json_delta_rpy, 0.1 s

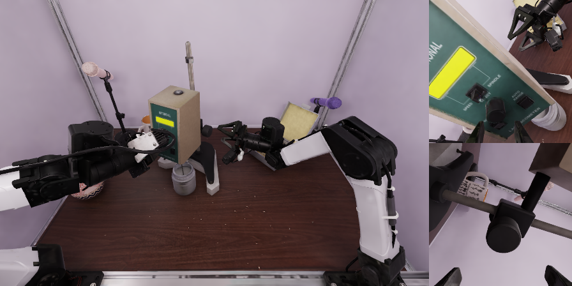R 437 -34 189, 43 90 -3, -33 19 93, 80. L 256 157 284, 81 -50 -31, -56 -49 -66, 28. Camera -166 -3 641, 77 0 -63, 0 -100 0

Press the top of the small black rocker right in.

{"left": {"position": {"x": 1.0, "y": 1.5, "z": -1.3}, "rotation": {"roll": -3.0, "pitch": 2.2, "yaw": 1.6}, "grip": 0.21}}
